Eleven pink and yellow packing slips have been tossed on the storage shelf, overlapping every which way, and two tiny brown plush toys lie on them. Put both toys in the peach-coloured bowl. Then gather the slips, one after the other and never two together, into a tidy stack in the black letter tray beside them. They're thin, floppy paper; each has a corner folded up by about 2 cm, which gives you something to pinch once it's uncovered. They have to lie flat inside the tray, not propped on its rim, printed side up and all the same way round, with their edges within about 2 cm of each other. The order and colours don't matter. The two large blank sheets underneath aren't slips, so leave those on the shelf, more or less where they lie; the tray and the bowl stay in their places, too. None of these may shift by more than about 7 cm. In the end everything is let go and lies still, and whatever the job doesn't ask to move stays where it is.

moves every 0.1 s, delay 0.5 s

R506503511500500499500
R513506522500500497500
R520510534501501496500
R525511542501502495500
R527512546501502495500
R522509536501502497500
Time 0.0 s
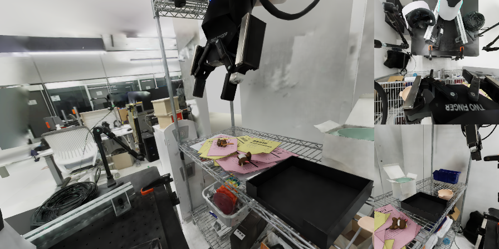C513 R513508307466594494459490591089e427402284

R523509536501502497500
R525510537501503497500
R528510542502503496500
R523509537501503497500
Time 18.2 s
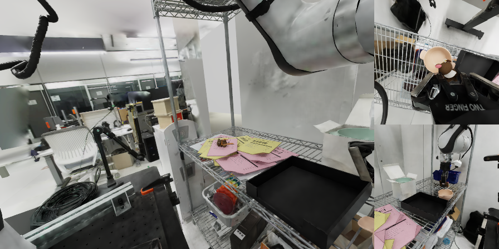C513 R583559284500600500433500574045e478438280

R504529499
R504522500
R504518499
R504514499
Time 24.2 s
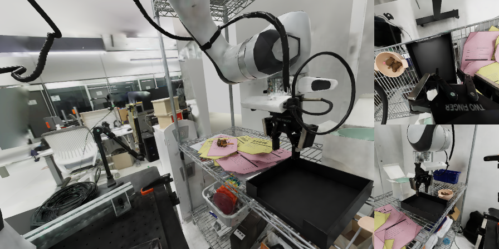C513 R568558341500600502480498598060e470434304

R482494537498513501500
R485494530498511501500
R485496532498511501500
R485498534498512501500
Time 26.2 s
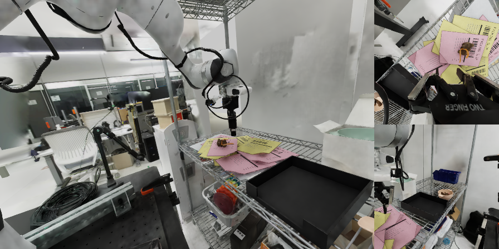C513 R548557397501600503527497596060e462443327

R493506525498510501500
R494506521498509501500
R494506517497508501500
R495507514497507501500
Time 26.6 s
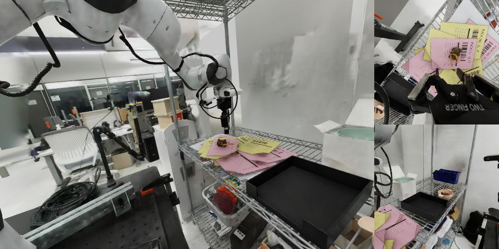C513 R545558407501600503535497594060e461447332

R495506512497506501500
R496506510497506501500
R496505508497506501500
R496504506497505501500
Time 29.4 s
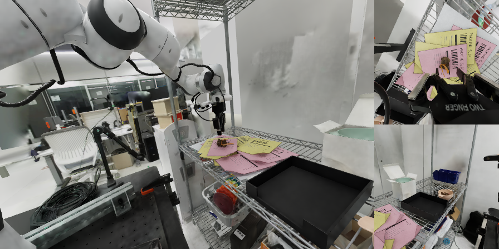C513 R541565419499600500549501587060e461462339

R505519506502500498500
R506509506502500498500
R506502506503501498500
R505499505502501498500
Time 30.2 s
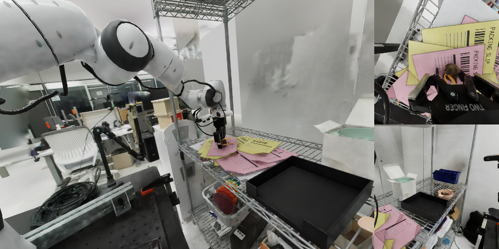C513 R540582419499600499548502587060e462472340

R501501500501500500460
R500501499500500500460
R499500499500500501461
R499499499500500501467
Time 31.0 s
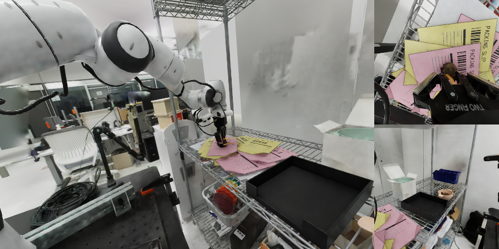C513 R541582420500600500549499587031e462473340

R499488499
R499478499
R500460495
R500445490
R500439480
R499439471
R498450465498498501490
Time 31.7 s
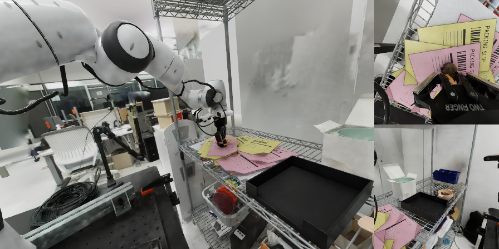C513 R542581420500600501549499587030e462471340

R498460461497498501490
R495475468497498501490
R493487476497498501490
R492494483497498501490
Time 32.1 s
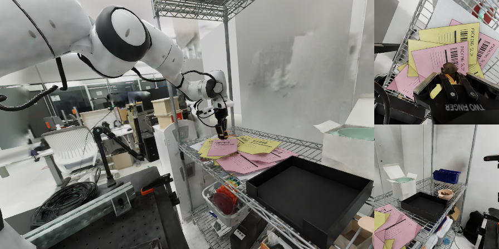C513 R544566420501600503550497586030e462464338

R493497488498498500490
R494497490498498500490
R495496491498497500490
R497495493
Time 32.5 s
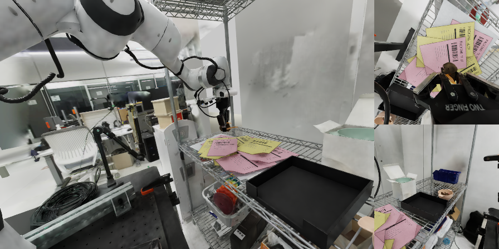C513 R546557413500600503551498586030e461454335

R498496494
R499498496
R500500498
R501502500
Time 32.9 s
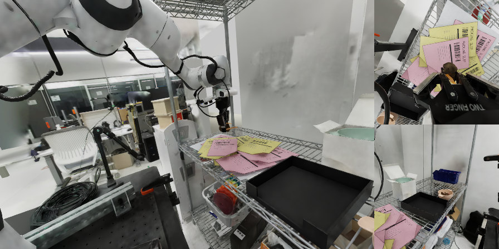C513 R544557411499600502550499587030e461452334

R502502501
R503502501
R503501502
R503501502
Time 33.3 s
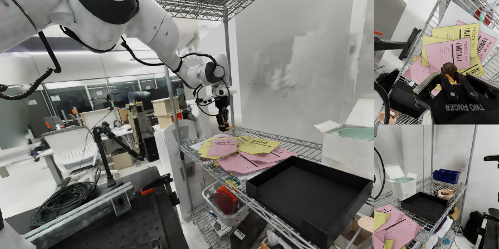C513 R543556410499600501549500587030e460450334

R502502502
R502502502
R502502502
R502502501
R502502501
R502502501
R501501501
R501500502
R501500502
R501499502
R501500501
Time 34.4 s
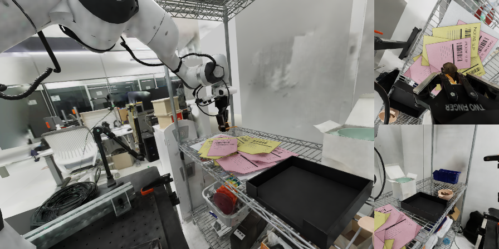C513 R544556410500600500548500588030e460449334

hold
hold
hold
hold
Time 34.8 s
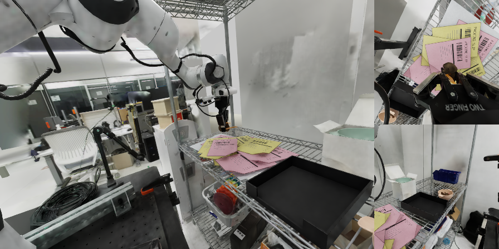C513 R544556410500600501548500588030e460450334

hold
R503499485500497500490
R507499470500493500490
R507499469500492500490
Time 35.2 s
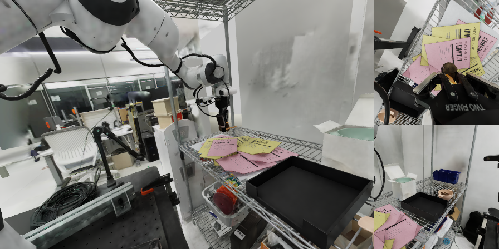C513 R544556410500600501548500588030e461450334

R507498460500490501490
R504495456501488501490
R502493451501486501490
R498493460501488501490
R496493459501488501490
R495493459501486501490
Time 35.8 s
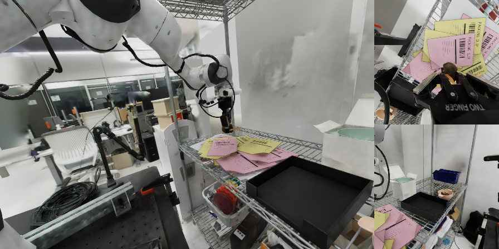C513 R549558404500600500544500590029e462449332

R497494454501485501490
R495494462501488501490
R496493460502488501490
R496493459502487500490
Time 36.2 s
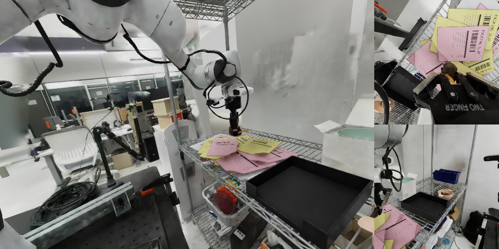C513 R554557390500600499533501595029e464444327

R498493455502485500490
R495494463501488500490
R496494462501487501490
R496494461501486501490
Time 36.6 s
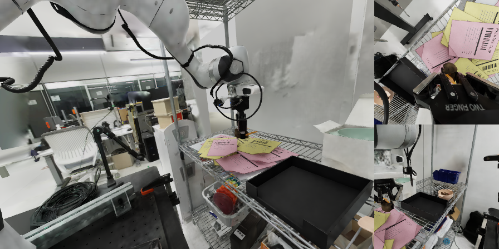C513 R557557379500600499522501598029e465440322

R498494456502485500490
R497494464502488500490
R497494462502488500490
R497494461502487500490
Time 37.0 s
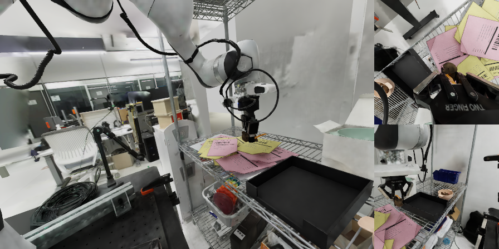C513 R559557368500600499512501599029e466438317

R499494457501485500490
R497494465501488500490
R498494463501488500490
R498494463502487500490
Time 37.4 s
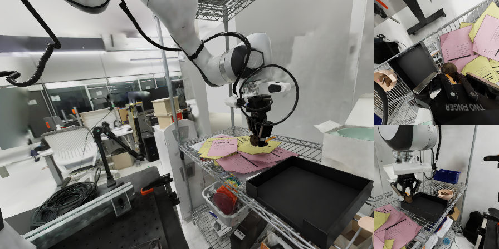C513 R563558355499600499499501600029e468435312

R500494458502485500490
R498494466502488500490
R498495464501487499490
R499495463501486499490
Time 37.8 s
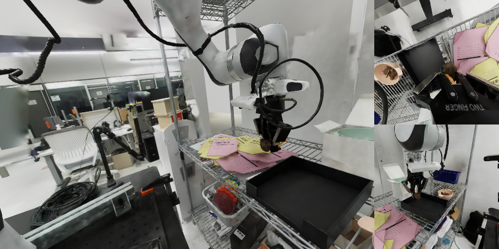C513 R566558344499600499488501599029e469434307

R500495460501485499490
R498495468502488500490
R499495465502489500490
R500495464502488499490
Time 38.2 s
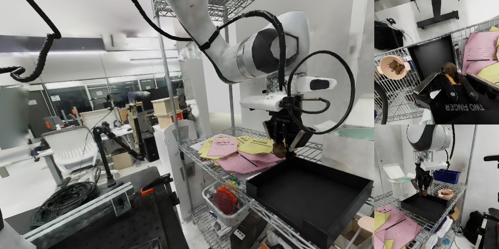C513 R569558333499600499479500598029e470433302

R501496459501487499490
R499496468501489499490
R500497467501493499490
R501497466501495499490
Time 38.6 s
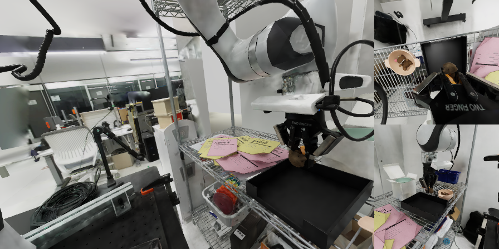C513 R572558320498600499467500594029e472433297

R504498461501496499490
R503498469501497499490
R505500467
R507501466
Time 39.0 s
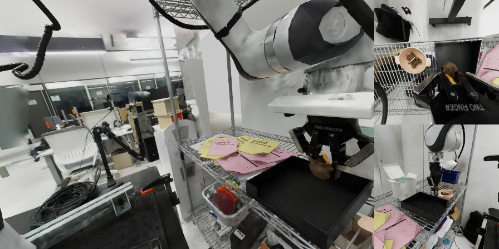C513 R575558310499600499460500592029e473433292

R510503461
R509503469
R510511468
R511517469
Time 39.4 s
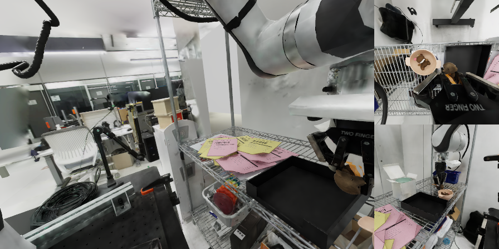C513 R576558297498600499458500591029e474433288

R511520473
R509527482
R507530491
R505531499
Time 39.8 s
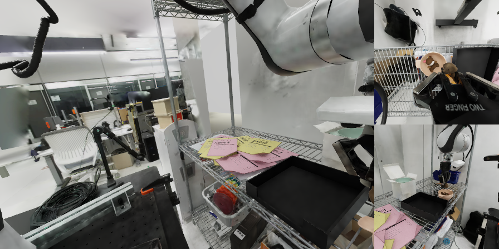C513 R579559287499600499458500591029e475435284

R504525503
R504520504
R504515504
R504512504
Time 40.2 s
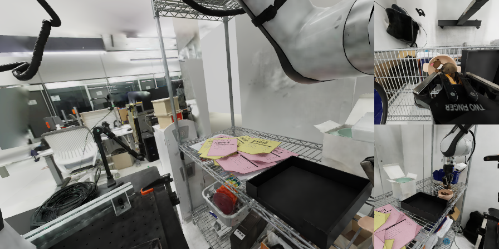C513 R580565280498600499458500591029e478439281

R504511504
R504510504
R503508504
R503508504
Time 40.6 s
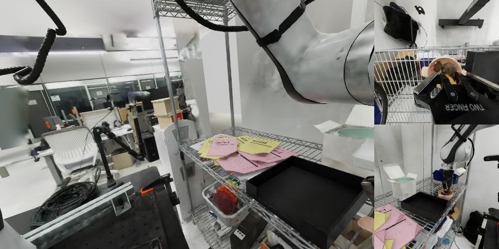C513 R580573279498600499458500591029e481444281

R503508504
R503507504
R503504504
R502502504
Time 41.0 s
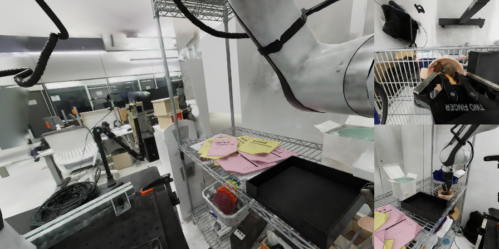C513 R581576279498600499458500591029e482446281

R502500504
R502500504
R502500504
R501500504
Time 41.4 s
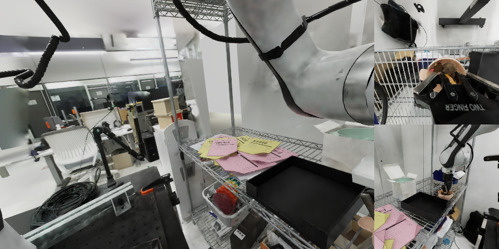C513 R581578279498600499458500591029e483447281

R500500503
R499500502
hold
hold
